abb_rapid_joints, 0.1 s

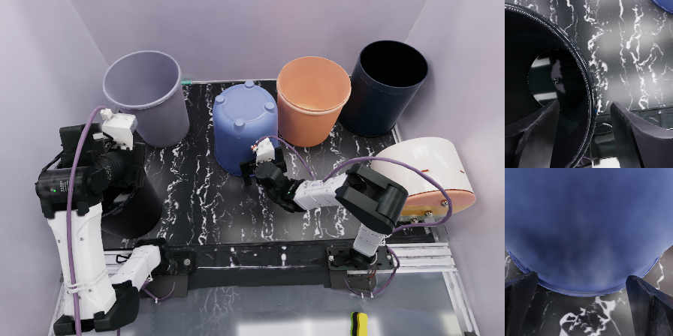R joints 57 100 40 33 34 12, 310 -2 73, 88 31 -37, 35 -93 6, 88. L joints 4 55 89 -84 5 12, 169 314 316, 67 -4 -75, -14 -99 -8, 50. Camera -160 20 937, 47 0 -88, -2 -100 -1
T_ROB_R: MoveAbsJ [56.6,99.8,40.3,32.8,33.6,12.1], vmax, fine, tool0;
T_ROB_R: g_MoveTo 87.8;
T_ROB_L: MoveAbsJ [4.3,55.2,89.0,-83.5,5.1,12.4], vmax, fine, tool0;
T_ROB_L: g_MoveTo 50.5;

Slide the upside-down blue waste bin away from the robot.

T_ROB_R: MoveAbsJ [52.4,106.9,50.1,36.8,29.1,9.4], vmax, fine, tool0;
T_ROB_R: g_MoveTo 87.1;
T_ROB_L: g_MoveTo 50.0;
